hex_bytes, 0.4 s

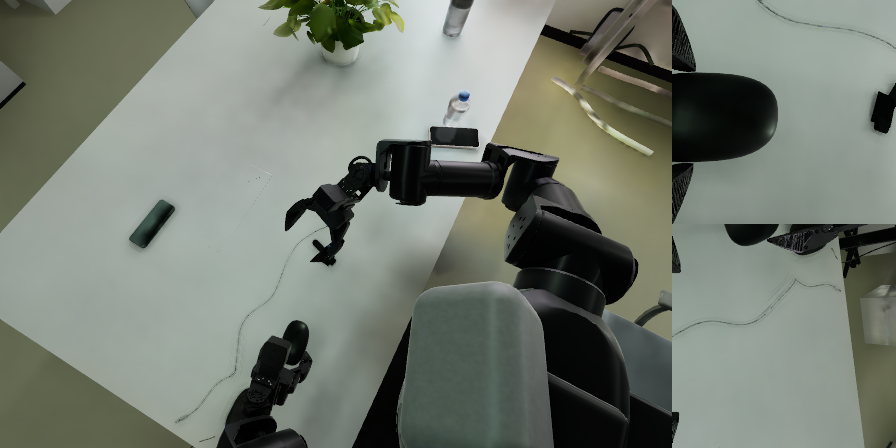R -95 828 240, -65 61 -46, -64 -10 76, 92. L -109 934 12, 19 85 50, 94 -1 -34, 64. Camera 1023, 0 94 34, 100 0 0

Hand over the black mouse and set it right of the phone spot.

84052D9C7BB96A65D20009817118C87D5896877831
